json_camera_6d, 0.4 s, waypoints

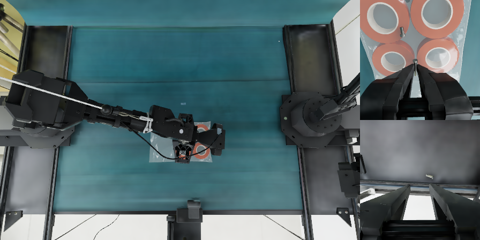R 552 184 694, 10 23 97, -4 -97 24, 25. L 9 71 747, -3 19 98, -8 98 -19, 3. Camera 781, 0 -20 -98
{"right": {"position": [0.552, 0.184, 0.694], "rotation": [-0.994, 0.064, 0.083, -0.042, -0.971, 0.236], "gripper": 0.025}, "left": {"position": [0.009, 0.071, 0.747], "rotation": [0.997, 0.080, 0.011, -0.076, 0.978, -0.195], "gripper": 0.003}}

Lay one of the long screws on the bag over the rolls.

{"right": {"position": [0.571, 0.175, 0.737], "rotation": [-0.995, 0.068, 0.071, -0.052, -0.978, 0.203], "gripper": 0.025}, "left": {"position": [0.013, 0.068, 0.747], "rotation": [0.997, 0.080, -0.013, -0.081, 0.977, -0.196], "gripper": 0.000}}
